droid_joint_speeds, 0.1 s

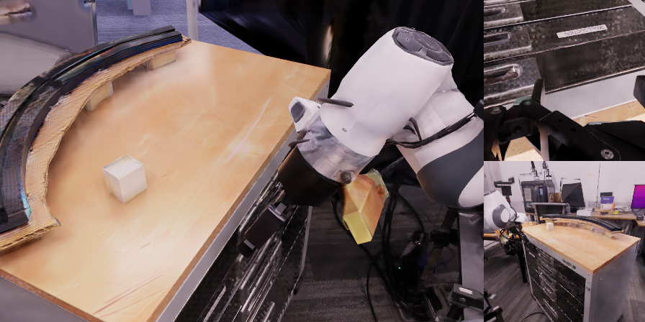R joints 37 20 -20 -148 -21 199 51, 514 200 -25, 47 17 -86, 10 96 25, 84. Camera 373 624 475, 28 -73 -63, -93 -35 0

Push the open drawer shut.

[-0.02, 0.01, 0.01, 0.00, 0.00, 0.00, -0.01, 0.00]
